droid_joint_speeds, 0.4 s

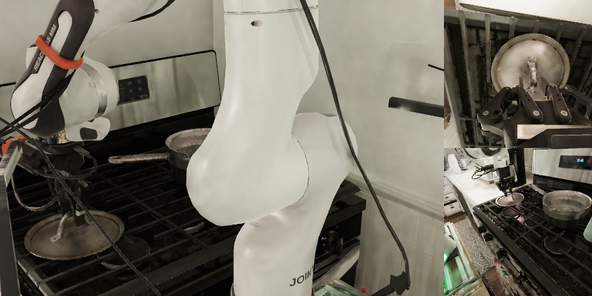R joints 0 5 11 -142 -3 146 97, 468 86 111, 0 -2 -100, 99 11 0, 41. Camera -437 456 623, 71 -60 -37, -64 -77 -1

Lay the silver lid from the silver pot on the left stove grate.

[0.00, -0.25, 0.01, 0.06, 0.06, -0.31, -0.02, 0.05]
